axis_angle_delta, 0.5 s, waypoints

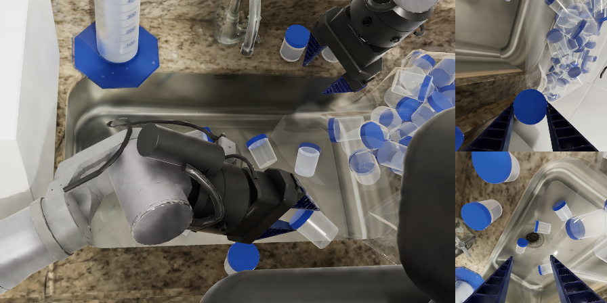R 487 -111 245, 13 14 -98, -82 -54 -19, 56. L 240 -44 254, 8 -81 -58, 35 -52 78, 45. Camera 3 207 954, 43 -19 -88, -8 -98 17

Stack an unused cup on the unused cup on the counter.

right position: -2.4 5.1 -6.5; rotation: -0.11 0.06 -0.99 53.2; gripper: 5.5
left position: -2.6 -0.3 0.0; rotation: 0.07 -0.77 -0.63 57.7; gripper: 3.2
